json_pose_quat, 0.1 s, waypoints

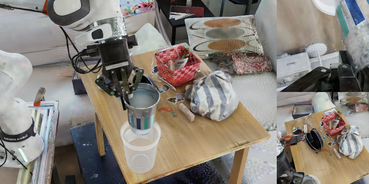R 394 -254 256, 16 -59 -79, 98 -1 20, 8. Camera 376 -894 867, 6 74 -66, 100 -9 -1
{"arm": {"position": [0.394, -0.254, 0.256], "rotation": [0.287, 0.693, 0.644, -0.151], "gripper": 0.008}}

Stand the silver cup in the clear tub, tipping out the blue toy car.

{"arm": {"position": [0.395, -0.254, 0.199], "rotation": [0.287, 0.692, 0.645, -0.153]}}
